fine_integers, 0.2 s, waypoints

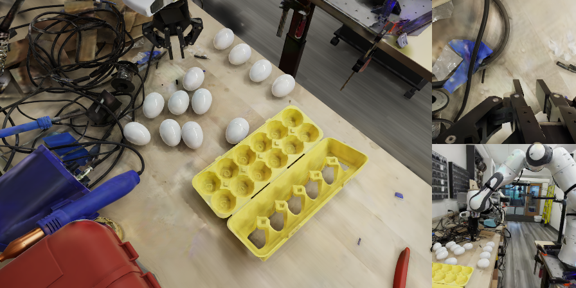R 619 -144 43, 0 0 -100, -82 57 0, 23. Camera 909 320 603, -31 -34 -89, -74 67 0
61851,-14399,4276,-14612,27776,-34,2264

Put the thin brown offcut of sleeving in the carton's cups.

62928,-14702,4276,-16734,26564,-30,2286
